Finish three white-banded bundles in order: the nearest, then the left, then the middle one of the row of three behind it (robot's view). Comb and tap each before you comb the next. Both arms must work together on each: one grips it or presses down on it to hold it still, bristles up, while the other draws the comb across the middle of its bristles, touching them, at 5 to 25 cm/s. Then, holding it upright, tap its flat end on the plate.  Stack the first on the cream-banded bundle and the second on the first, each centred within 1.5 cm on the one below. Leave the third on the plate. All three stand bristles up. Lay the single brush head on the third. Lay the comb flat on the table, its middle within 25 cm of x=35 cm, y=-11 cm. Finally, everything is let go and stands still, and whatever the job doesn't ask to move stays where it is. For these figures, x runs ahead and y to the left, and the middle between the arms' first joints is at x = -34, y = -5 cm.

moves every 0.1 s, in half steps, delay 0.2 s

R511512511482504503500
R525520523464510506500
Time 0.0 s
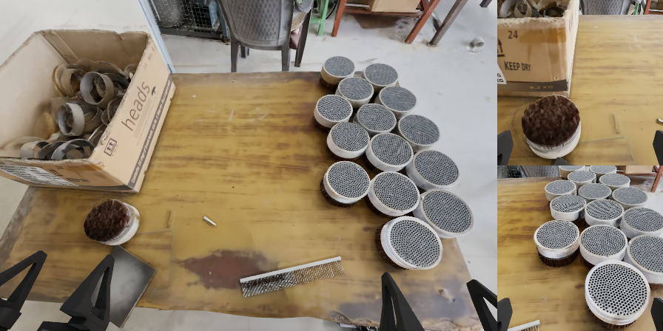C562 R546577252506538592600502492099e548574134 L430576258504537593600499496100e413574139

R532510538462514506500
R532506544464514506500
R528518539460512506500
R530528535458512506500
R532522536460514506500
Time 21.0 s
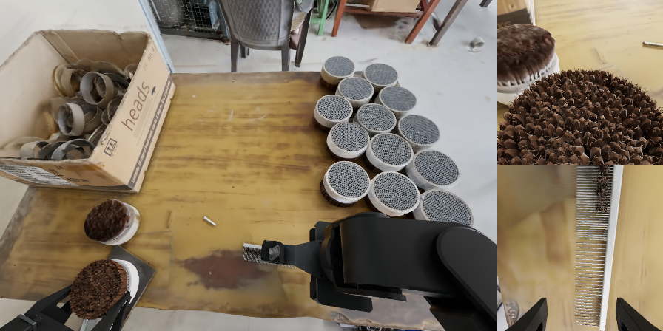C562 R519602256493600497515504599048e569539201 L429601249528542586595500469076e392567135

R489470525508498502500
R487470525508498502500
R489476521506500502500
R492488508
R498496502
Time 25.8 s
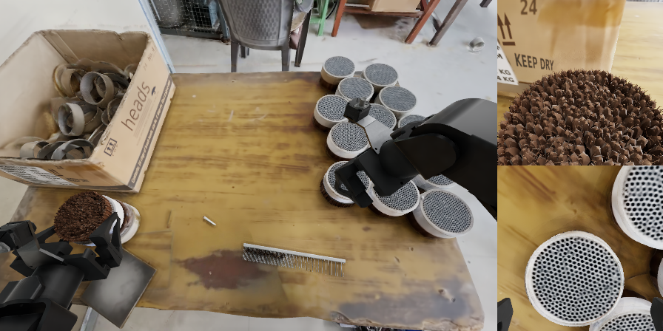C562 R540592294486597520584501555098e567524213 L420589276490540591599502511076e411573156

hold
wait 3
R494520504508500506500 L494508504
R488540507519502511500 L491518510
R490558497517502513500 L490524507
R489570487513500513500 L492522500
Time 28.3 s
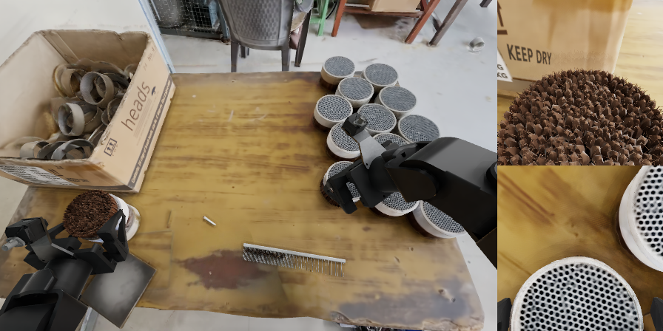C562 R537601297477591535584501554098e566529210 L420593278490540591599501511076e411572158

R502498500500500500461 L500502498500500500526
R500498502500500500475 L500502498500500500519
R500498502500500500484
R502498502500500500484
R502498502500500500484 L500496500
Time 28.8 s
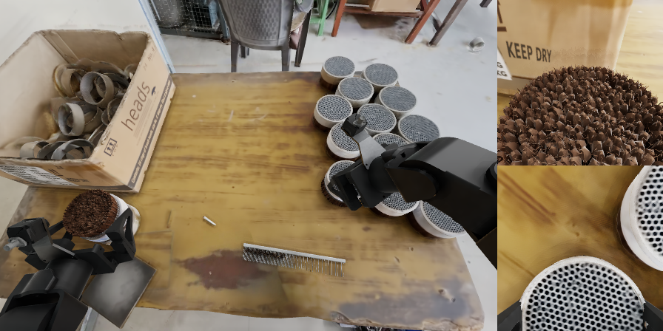C562 R537601297477591535584501554076e566529210 L420594278490540591599501511100e411573157

hold
R500486502 L503492488
R500476502 L505488474
R494460504 L507482442
R500448504 L512480417
R484428493515500515490 L544468426493504480500
R463416480524498529490 L577458448486510457500
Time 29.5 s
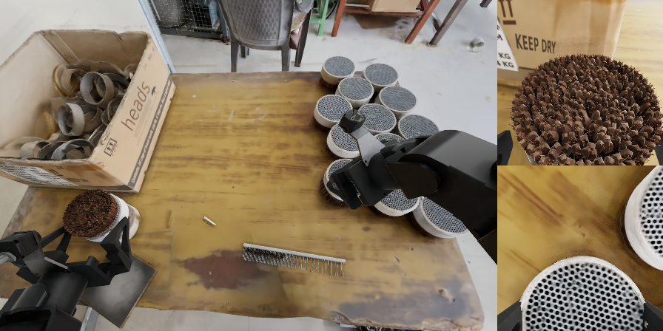C562 R536595296478592533584501554076e569530207 L420593269489541591599501511100e413573152

R442440461532492538490 L595436471491510448500
R432462459536494544490 L585436474491508450500
R429476450532494546490 L577448476489508450500
R433478449530496547490 L571458478487508451500
R442474455532496544490 L565464483485508451500
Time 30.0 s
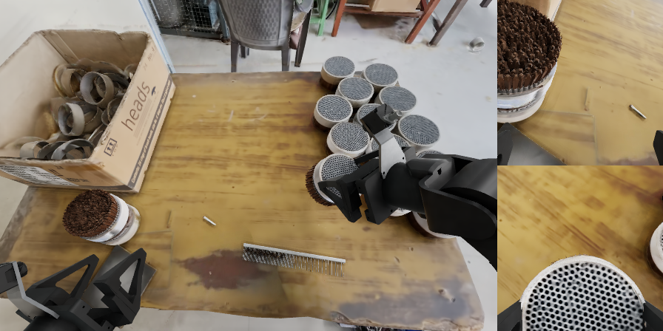C562 R523584289449568553581516557076e578540193 L441585258519554582591459506100e420575144

R442474457532496544490 L566464489485508451500e521502515
R442478455532498544490e479552443 L564462497485508451500e513500521
R440482455530498545490e469552450 L564460501488512455500
R427482452528496547490 L560462505488508455500
R428480456530496547490 L564468505485506451500
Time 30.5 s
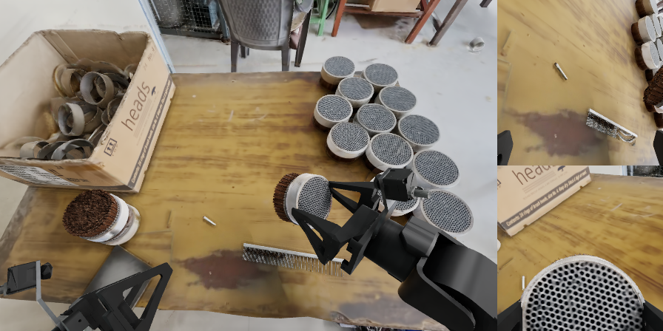C562 R510579278429524566570528565076e576553179 L458581253552552568563423510100e427576145

R442486461528498545490 L564472505485508449500e513498525
R448498463524500541490 L558484505481510451500e499498526
R471508477511500521490 L552496503482512459500
R488512493 L556490505482510453500
L571494522480508453500e526496537
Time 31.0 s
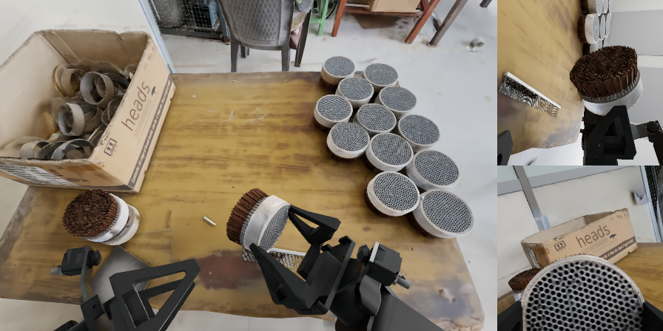C562 R494574267426481565557533575076e567561173 L474574253577531556524405520100e434575151

L584500538482510457500e517494553
L573518556491510482500
L560528569494504496500
L553524559e493486568
L548518548e481486561
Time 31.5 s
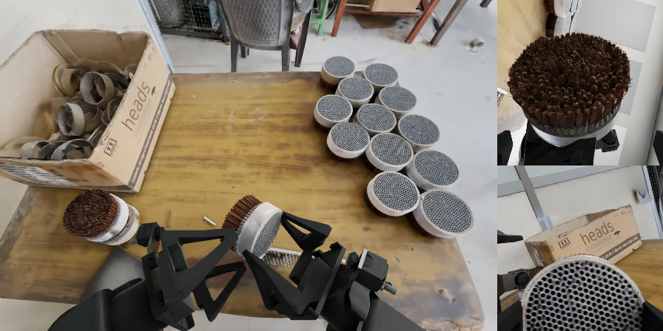C562 R494575267426481565557534575076e566562172 L489575263586513550497405530100e438574161

L527516521500506504500
L505508510
L498506500
L496504500
L496504500
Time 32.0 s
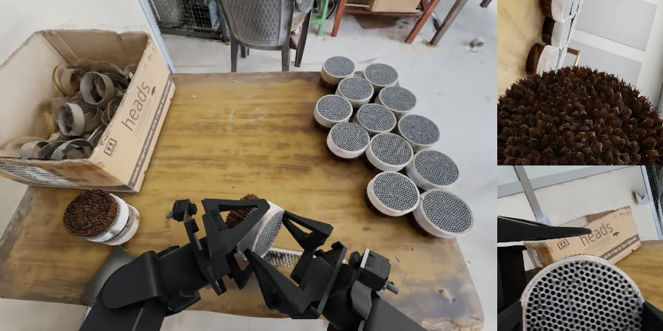C562 R495575267427481565557534574076e566562172 L497576269587512549496405531100e438572170

L496504500
L496504500
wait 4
L500500500500500500460
L502500500500500500460
L500498500500500500475
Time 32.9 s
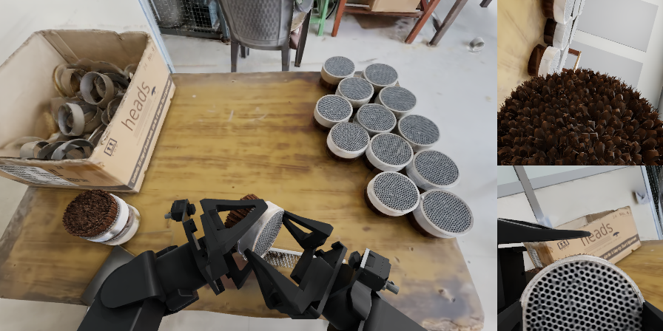C562 R495575267427480565557534574076e566562172 L496577269586513548497405531086e437572170

L500494502502500500486
L500494502502500500486
L500496502502500500486
R500502500498500500524 L500496502
R502500498498500500524 L500496502
R523500483500500500518 L502496500
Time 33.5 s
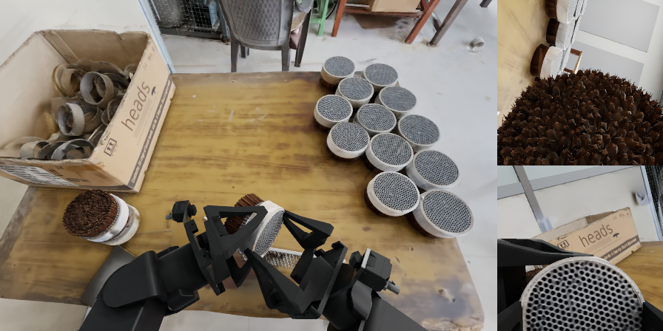C562 R495575267427481565557534574080e567561172 L496577269586513548497405532076e436572170

R545498470500498498500 L502496500e470498508
R558510465495490476496 L478506491517504513490e432500503
R558520469490486458500 L447524481536512536490
R545508482494482456492 L429522478540510534490
R525504487494478456494 L436526469538512532490
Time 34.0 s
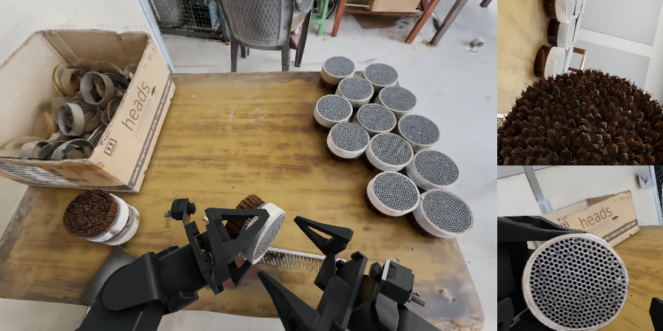C562 R504580262421498561558529576095e574558170 L492578268587516547509402517076e428571170

R518504495494478454492 L446530463536514532490
R516494501496478456495 L444528469536512532490
R522502501494478454492 L438524471538512530490
R522508499492478454494 L440524471538512530490
R520506499492478454491 L438528471536510532490
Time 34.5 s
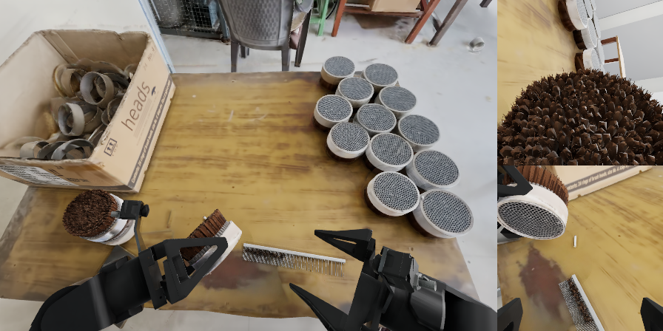C562 R511586258419540542551513585082e585548174 L476583263586527544540411477076e408569168

R520506499492478454494 L438528469536510530490
R518506499492478454492 L440526469535512528490
R520508501492480454495 L440526469536512530490
R522512501492480456492 L438526471536510530490
R518514499490478456494 L438524469535510528490
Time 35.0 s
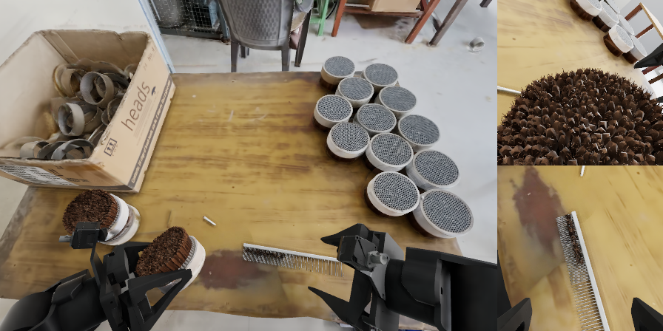C562 R517591257439577521536502593068e587539185 L460589257580537547560444442076e392564164

R522524501490480452492 L440522469537512528490
R512528501490480454495e462488548 L444518469537512526490
R504540500490484466494e460500538 L444516469537512526490
R502552502493490476500 L446514467537514528490
R506534502495496486500 L471504475519508513490
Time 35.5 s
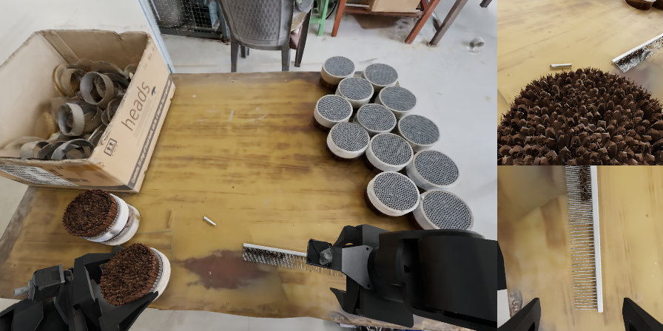C562 R523598255473596505519500598057e583534195 L444596252573543554563490423076e380558160

R500508502 L497492484
R498494506 L514490491502502492490
R496494506 L516492491500500492490
R498494506 L514494491500500492490
R498494506 L516492491500502492490
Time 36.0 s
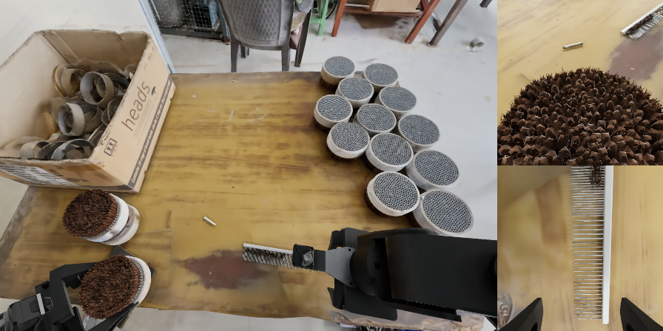C562 R524603255479598503517501599055e579534198 L438598250570546555561503421076e375555157

R496496504 L510498491
L506498496
L504500498
hold
hold
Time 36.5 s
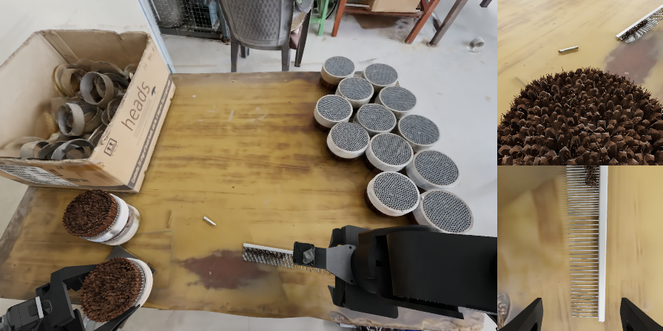C562 R524603256479598503517501599055e579534198 L439597249571544555560501420076e375555157

hold
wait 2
R498506500
R494510500
R494512500
R496516498
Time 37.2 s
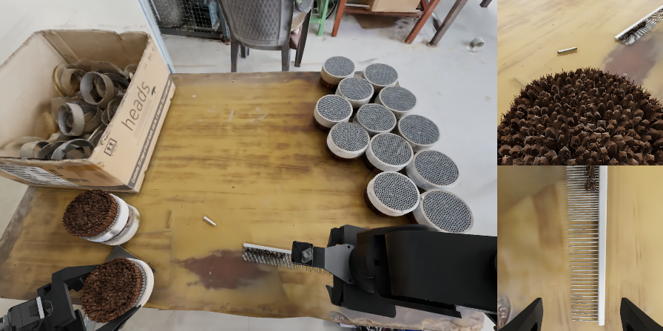C562 R523603256478597503517501599055e579534198 L440597249572544554560501420076e375555157

R498518500
R500516498
R500516496
R504518496
R504516494
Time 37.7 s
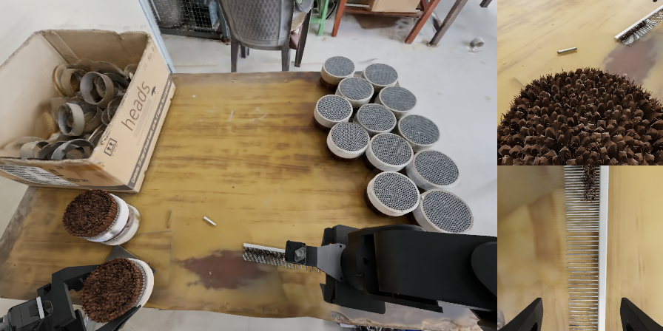C562 R521606256478597503517501599055e577535199 L440597249572544554560501420076e375555157

R504518494
R502520494
R502522494
R502522494
R504524494
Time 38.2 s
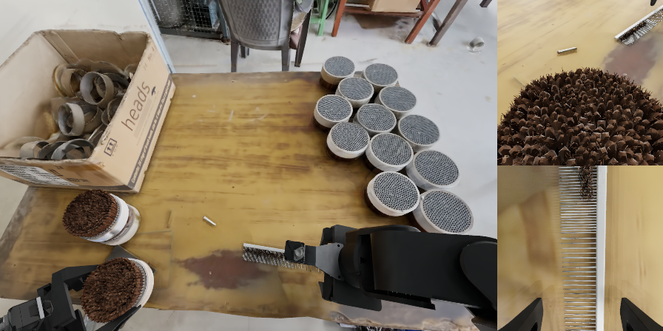C562 R521608257478597504517500599055e576535200 L440597249572544554560501420076e375555157

R504524492
R500500500500500500500
R500500500
R500504498
R500506494
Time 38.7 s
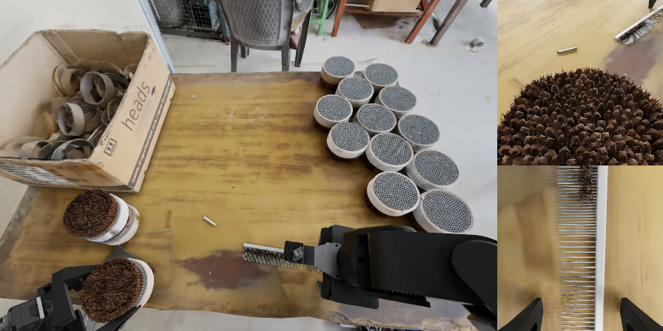C562 R521609257477597504516500599055e575535200 L440597249572544554560501420076e375555157

R500506494498498500460
R500508494498498500460
R502508494500500498469
R502506496500500500481
R502502500500500500481
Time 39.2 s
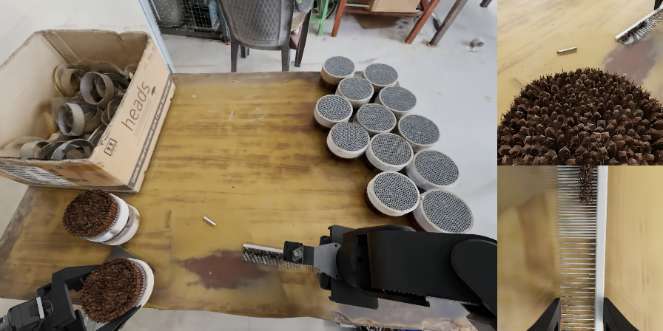C562 R521609257477597504516500599029e576535200 L440597249572544554560501420076e375555157

R502502500500500500481
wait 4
R502476500514498495490
R502452502526496493490
R463426488530490496490
R437412491532490494490
R396410493534486498490
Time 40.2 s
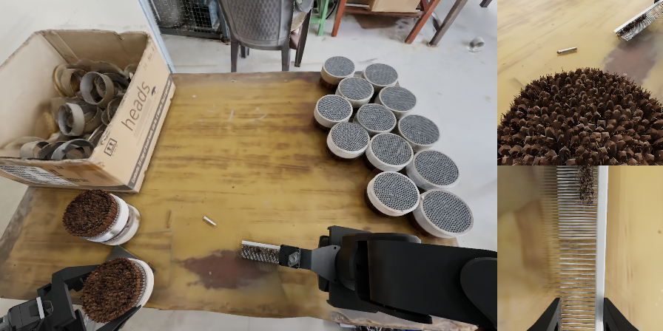C562 R521603258484597516516486598029e576536198 L440597249572544554560501420076e375555157

R373416492534486500490
R363424485532486500490
R369426483530486498490
R373436480530488496490
R373444482530488496490
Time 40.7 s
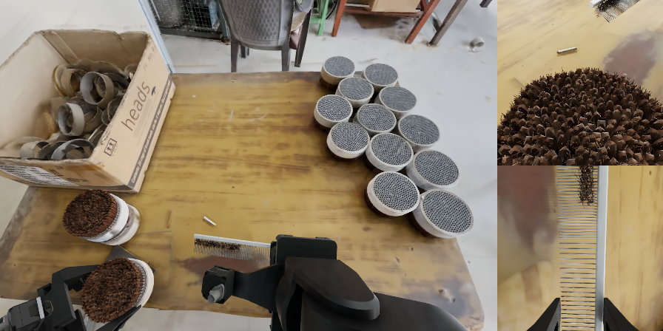C562 R497584259489590543508458590029e569540199 L440597249572544554560501420076e375555157

R383480478528486499490
R401512479530488496490
R449544477526492493490
R481556479524492491490
R503540490510496493490
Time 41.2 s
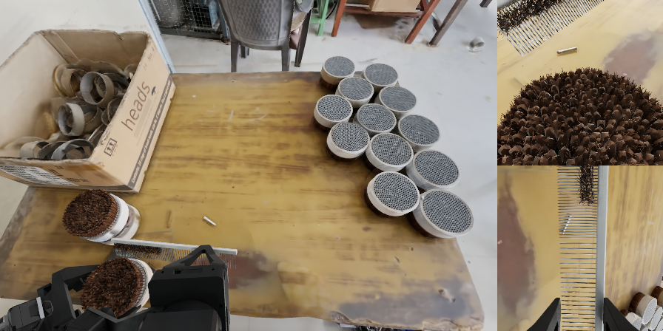C562 R472579257489573568499432573029e554545203 L440597249572544554560501420076e375555157

R510522491
R510512497
R510512497
R510512497
R510510497
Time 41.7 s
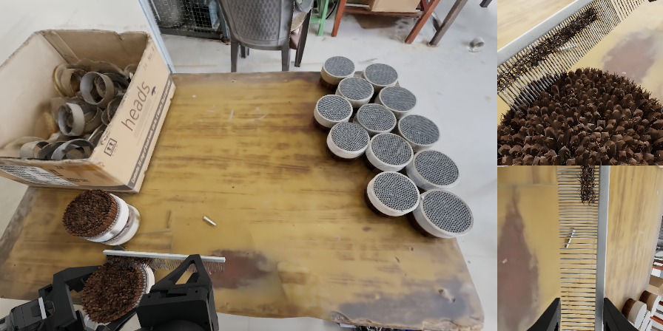C562 R470583256489569572497428569029e552548201 L440597249572544554560500420076e375555157

R510510497
R508508498
R508506500
R506506498
R506506498
R506506500
R506506500
R504504498
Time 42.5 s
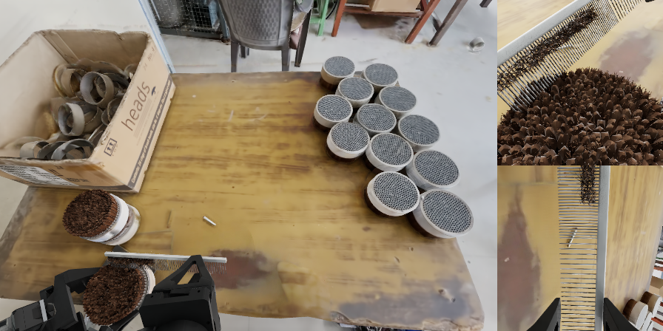C562 R471583256489569571497428570029e552548201 L440598248572544553559500420076e375555156

R500504498
R496502498
R496502498
R496502498
R495500480500502498490
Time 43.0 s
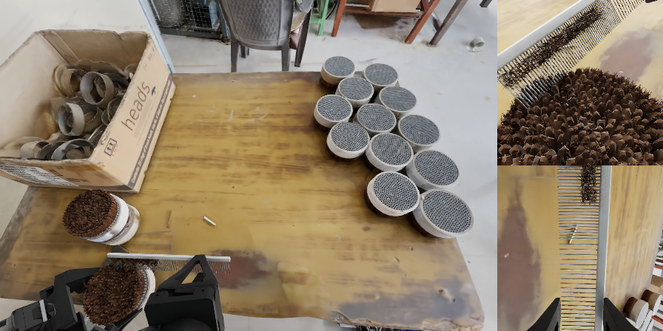C562 R472584256490570571497428570029e553548200 L440598248572544553559500420076e375555156

R496500462500504496490
R485498445500502496490
R481494437502502496490
R477494435502502496490
R477496433500502496490
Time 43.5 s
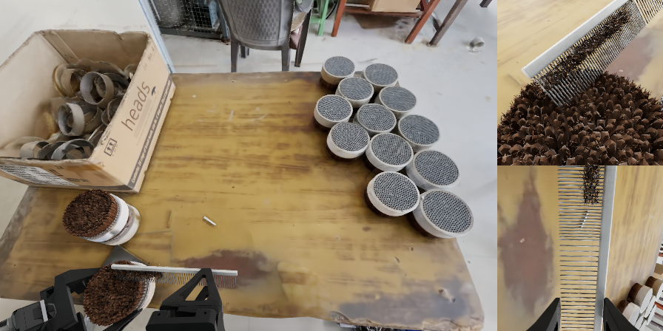C562 R475585249500570572497428570030e552551197 L440598248572544553560500420076e375555156

R480470453e483526473
R487444473500494504490e493516482
R534446506501500510490
R578454532499500512490
R609484551484508509490 L492504496500478500490
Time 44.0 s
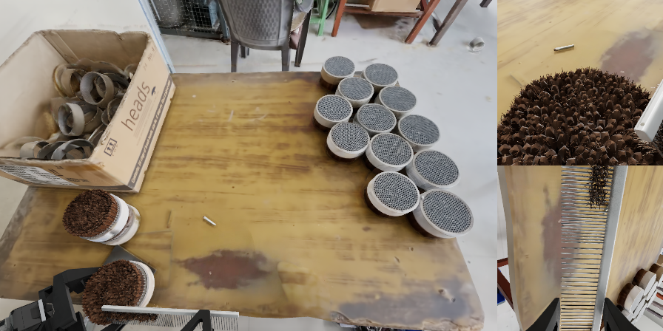C562 R475583239503573568494432573030e554555192 L440598249572544554560500420076e376556154

R603502559472512509490 L480508495500454500490
R578504568469512514490e545466514 L487518473498448496490
R572512568465514512490e533462522 L496532462496452496490
R580520568462516510490 L491524474498452494490
R586522572462516508490 L479520483500450496490
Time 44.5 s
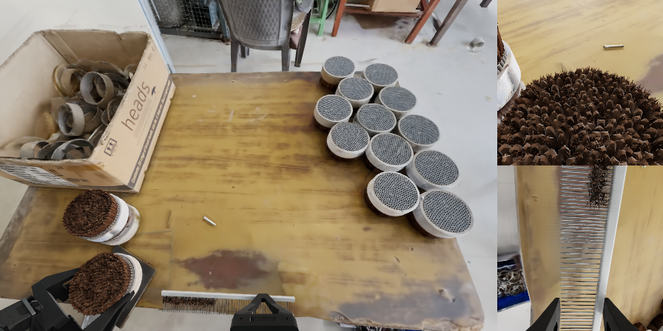C562 R497591244498592540502460592030e568548192 L433599251545543578586502449076e382561144

R586522572462516508490 L491516484498472498490
R580526570460516508490 L513514477496496496490
R565532561472516505490 L507506486
R545534552484514503490e480462545 L503506488
R507530528492504502490e478480531 L501510488
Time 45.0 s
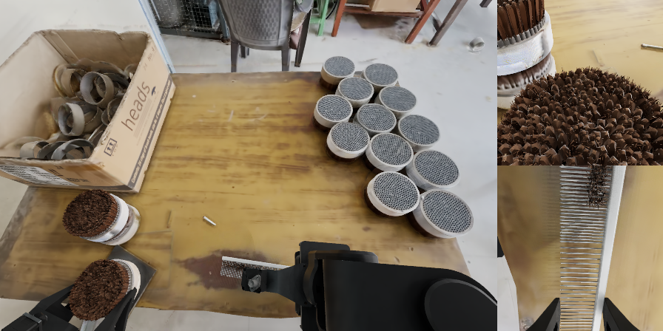C562 R518604255495600503512498599030e571540199 L431601250528541587595500469076e393567136

R487516525 L501510488
R479500521504500504520 L501508488
R487488515504500502521 L502506492
R487478511504500502517
R485466513
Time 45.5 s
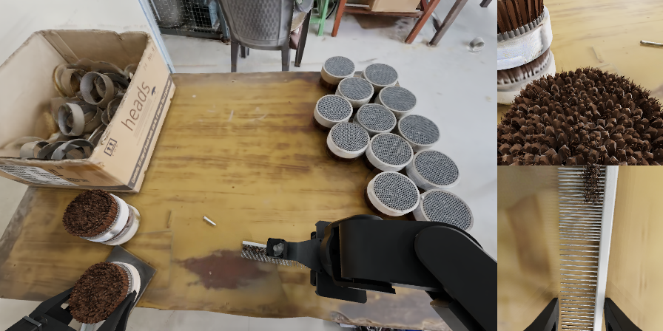C562 R521609258494600499514502599045e569536203 L430602249528542586595500469076e393567135

R479442513504498506500
R477422515506498506500
R483436523510498505500
R485458521510498505500
R485472519508500504500
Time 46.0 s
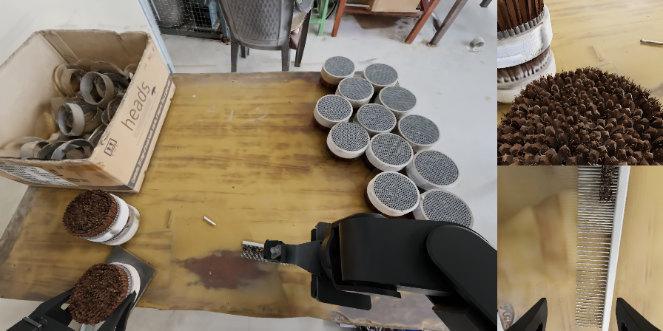C562 R520603256495600496514504599048e570536203 L430602249528542586595500469076e393567135

R485472521508500506500
R485472519508498506500
R487472519508498504500
R491480514
R495486512
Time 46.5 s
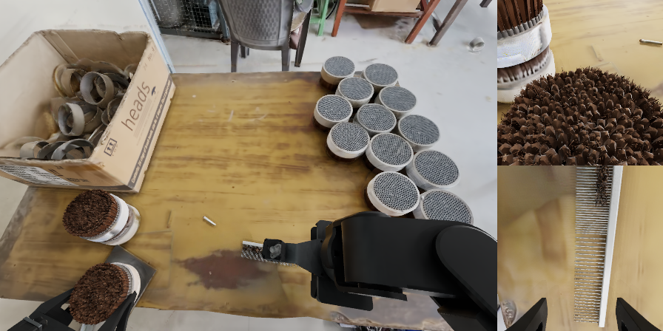C562 R519602256494600498513503599048e571535203 L430602249528542586595500469076e393567135

R497490510
R496494504
hold
hold
hold
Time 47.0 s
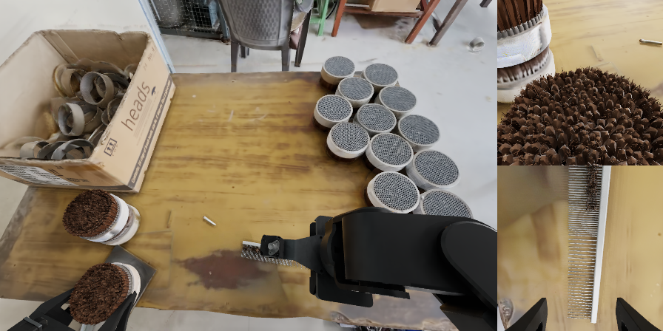C562 R518600258493600500513501599048e571535203 L430602249528542586595500469076e393567135

hold
L500506498
L500512498
L498514496
L498520496
Re505484510 L496524496
Re507480510 L496526494
R508502498 L498526496
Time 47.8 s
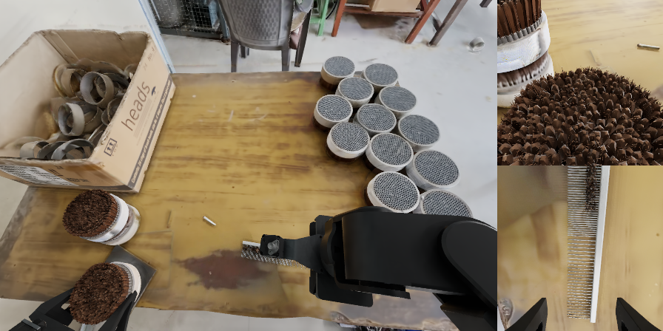C562 R517599258492600500514501599048e571534204 L431602249529540587595500469076e393567135

R508508494 L498528498
R502508494 L498526498
R500504498 L498524498
R502504496 L500524500
R502504496e504484508 L502522500
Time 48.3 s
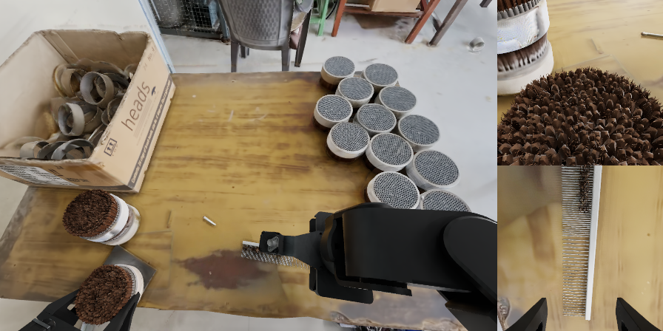C562 R518599259493600501513500599048e572532205 L430605248528541587595500469076e393567135

Re505482510 L500528498
R504494504 L500532498
R500500500500500500500 L500500500500500500490
R500500500 L500500500
hold
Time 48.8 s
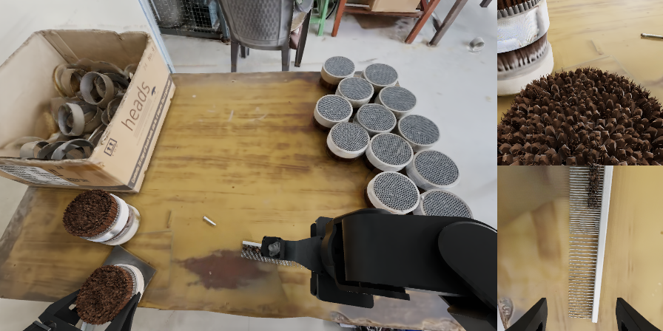C562 R519600258494600500513501599048e573531205 L430605248529539588595501469076e393567135

hold
R527496519502516502509 L502490502
R554490537504530506509 L502478502
R587484556506544508517 L500498502
R605484565505552510513 L500522502
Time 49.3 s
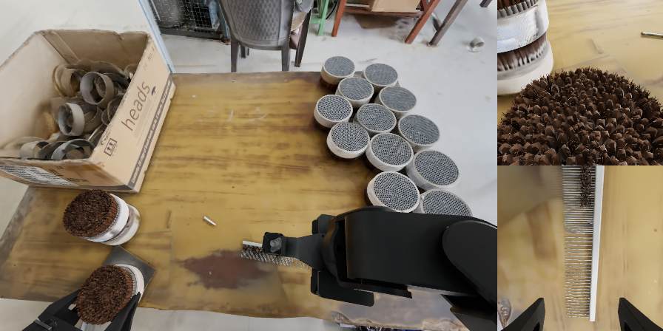C562 R521599260492600502521500598056e574530205 L431605248529541587595500468076e393567135

R607484565505554510519 L496496500
R608484567507554510513 L498460496
R603482565507552510518 L500402502
R605484565505554510513 L498372504508500500490
R591486555505548510515 L495362514510496499490
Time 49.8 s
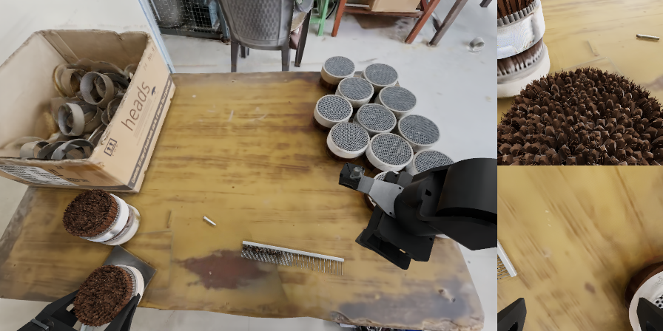C562 R546595277486598513561498579084e581526203 L432599248529543585595499468076e392566135

R580490546502542506509 L495362520508494498490
R545498524500522504505 L485404563510476497490
R518500509500508502500 L472436610512458499490e582540584
R504502502 L482474625508454494490e607544605
L486506615502454492490
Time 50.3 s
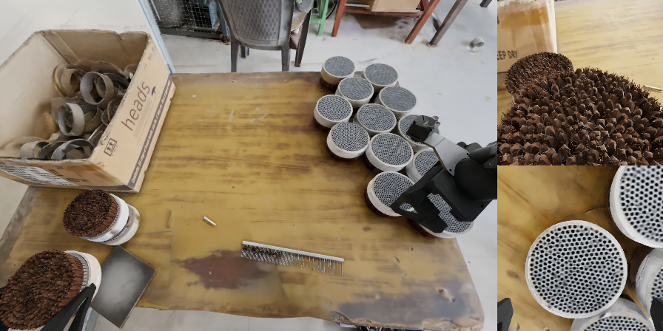C562 R561592286486597519580500560098e582522204 L426574258512539591599504485076e394567140

L482534579496468496490
R496502502 L491538555496482496490
L493532524496490498490
L499516512
L502502508
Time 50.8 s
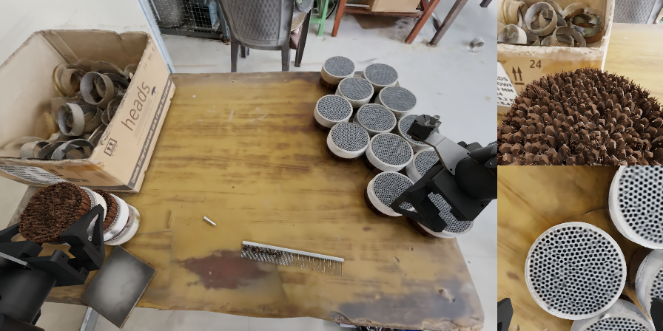C562 R561592286485597520580500559098e582522204 L422578275490539592599501510076e410572157

L500498508
L500498508
L500498508
L500498506
L500498504
hold
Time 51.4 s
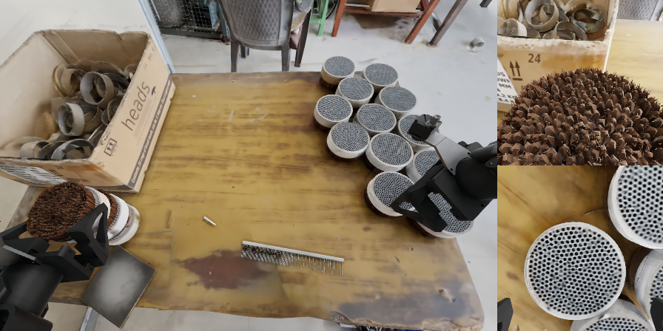C562 R561592286485597520581500559098e582522204 L422577276490539592599501511076e411572157

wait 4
R494512504506500506500 L494510504
R488526509512500509500 L486520509
R490540501512502509500 L488524507
R486544501513500511500 L492522500
R486554493511500511500 L496514498
